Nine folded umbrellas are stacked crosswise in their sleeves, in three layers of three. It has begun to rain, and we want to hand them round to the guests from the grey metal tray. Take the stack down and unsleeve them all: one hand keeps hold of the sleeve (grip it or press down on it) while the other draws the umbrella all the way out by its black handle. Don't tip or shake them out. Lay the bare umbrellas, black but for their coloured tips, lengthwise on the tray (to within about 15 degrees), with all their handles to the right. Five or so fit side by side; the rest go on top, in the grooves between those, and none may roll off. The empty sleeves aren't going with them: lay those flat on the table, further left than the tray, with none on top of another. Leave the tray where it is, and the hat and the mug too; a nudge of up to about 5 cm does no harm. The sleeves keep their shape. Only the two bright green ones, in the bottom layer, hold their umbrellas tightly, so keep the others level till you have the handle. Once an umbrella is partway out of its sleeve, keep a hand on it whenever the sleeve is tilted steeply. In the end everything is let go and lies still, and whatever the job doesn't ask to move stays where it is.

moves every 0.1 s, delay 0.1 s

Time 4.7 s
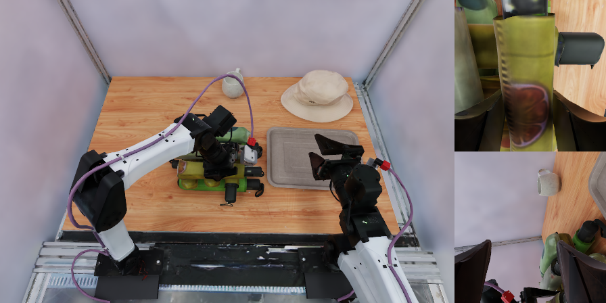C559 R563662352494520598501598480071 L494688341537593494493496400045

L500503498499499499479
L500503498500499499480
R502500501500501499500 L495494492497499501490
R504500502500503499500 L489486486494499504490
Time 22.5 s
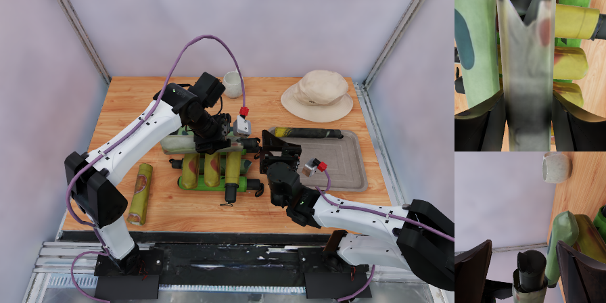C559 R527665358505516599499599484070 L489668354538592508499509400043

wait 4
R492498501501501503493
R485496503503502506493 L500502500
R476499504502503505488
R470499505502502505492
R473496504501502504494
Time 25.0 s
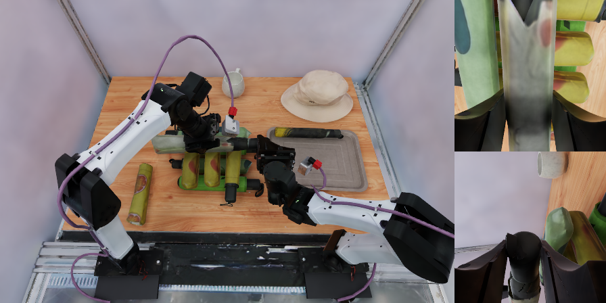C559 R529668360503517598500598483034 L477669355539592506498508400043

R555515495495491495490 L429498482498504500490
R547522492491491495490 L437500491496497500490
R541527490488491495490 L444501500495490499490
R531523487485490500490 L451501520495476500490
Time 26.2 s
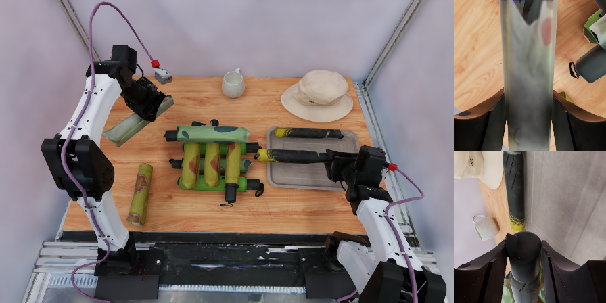C559 R586692357510568573495574432034 L432675394521591535580504440043

R538520545492496502490 L465551547499448494490
R525516542497495502490 L470551541499456495490
R517509538501496502490 L474548536499462495490
R507494528506496502490 L480543525500472497490
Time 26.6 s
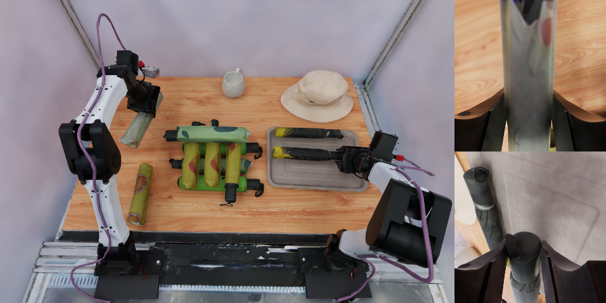C559 R598705365508580559493559420034 L425692407510592539598498479043

R501485521509496502490 L484539516499479498490
R499481516510497502490 L488526506499487500490
R497481514510497502490 L491518499498493500490
R497482513509497503490 L491513495497496501490
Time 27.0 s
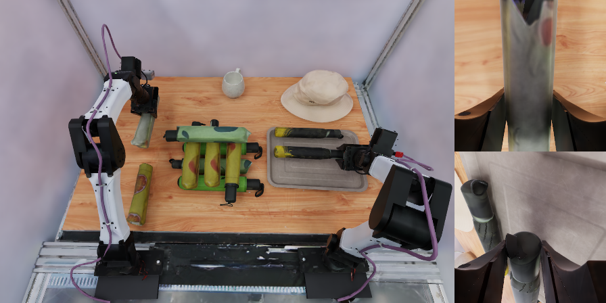C559 R599706367508581559494559420034 L424699412507591540600496493043

R497482513509497503490 L491511493497497501490
R497483512508497502490 L491512492496497501490
R498485510507498502490 L491511492496497501490
R498489506505499501490 L491512492496497501490
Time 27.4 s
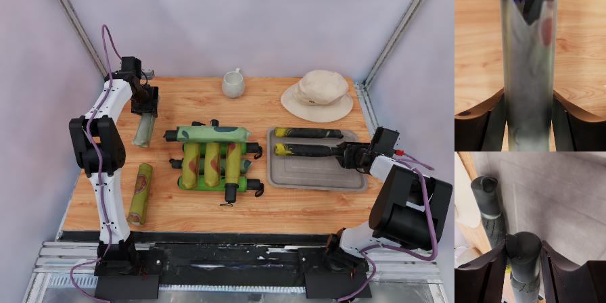C559 R598703370506577563495563423034 L424699412507591541600496493043

R499493503 L491512492496497501490
R500496500 L492511492496498501490
R500497499 L495510493497499501490
R501498499 L498507496
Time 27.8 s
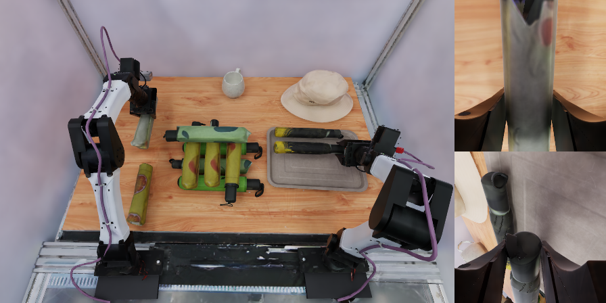C559 R598702371505576565495565424034 L421701411505592539600496496043

L501504498
R500502499
R500503498 L502498502
R500503498 L502498501
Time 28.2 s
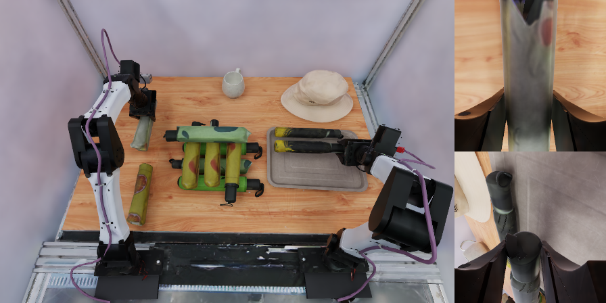C559 R598701371505575566495566425034 L421702410505592538600497496043

R500503498 L502499501
R500503498 L502499501
R500503498 L501499501
R500503498
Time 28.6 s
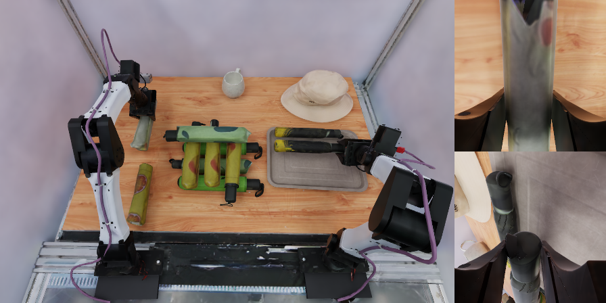C559 R598701371505575566494566425034 L421702410505592538600497496043

R500503498
R504504508501502499490 L499504504502500500490
R507505518503503497490 L497508509504500500490
R507516528503503498490 L496519508503500500490
R506528534502502498490 L496528506
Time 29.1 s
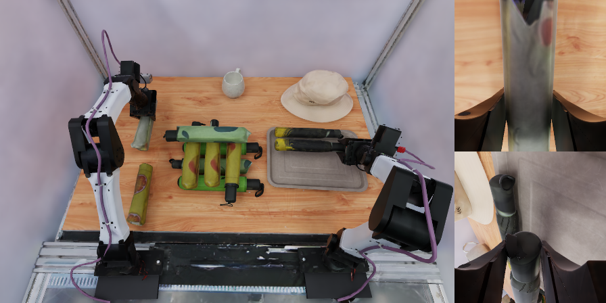C559 R600702373508574567493567426034 L421704412505592540600497496043

R502529531501500499490 L497529502
R499523526501499499490 L497526498499500500490
R499510516501499500514 L497512498499500500516
R499502509501498500508 L498500500500500500516
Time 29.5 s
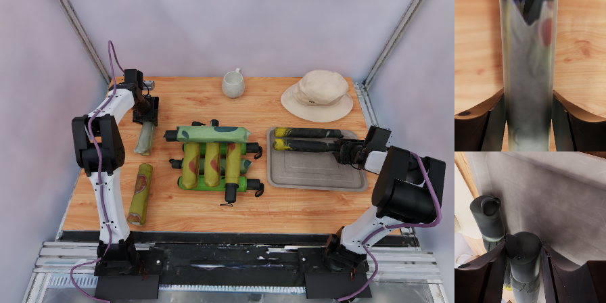C559 R600711379507576565492565425039 L421711411505592539600497496050

R496498495498497501507 L498491492496500500515
R492498480495495502500 L499482486494500500500
R494488471495497501500 L499465485494501500500
R495477466497499499500 L500448489496502500500
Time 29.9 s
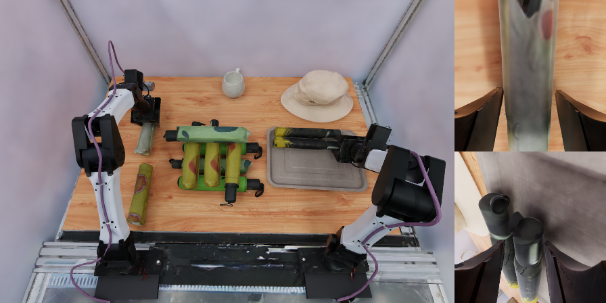C559 R598707378504574567492567426042 L421711408505594535600496496058

R498469477506507496500 L508441492499510499500
R498466491514515494500 L516441490500518498500
R486465495521522494500 L530443477498530498500
R478459497528527494500 L540439466496540497500
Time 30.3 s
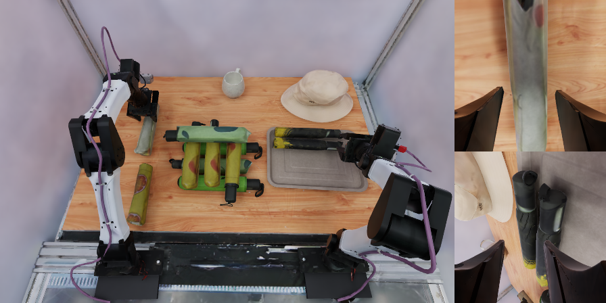C559 R596693374513563576489577438042 L422700407508594532599496487058

R471454494531527493508 L555427460498552498500
R475448493532529492508 L564417456500560497500
R478451493528528492522 L569422456502563497507
R480457492524527492517 L569432455502564498507
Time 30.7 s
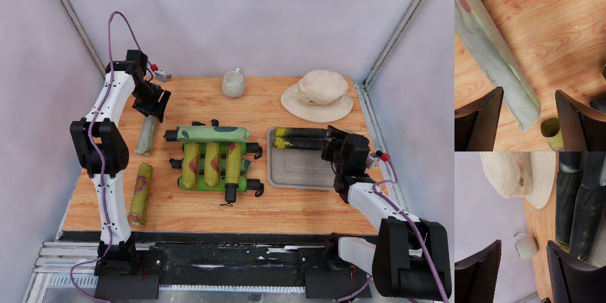C559 R579678374527536589486593467053 L438684399522595523581496442060

R480465491519524491517 L569448456503563500519
R479471491515522490506 L569458457505562501515
R483482493510518491500 L568473458506558501515
R485490497506514491500 L565481460507553501506
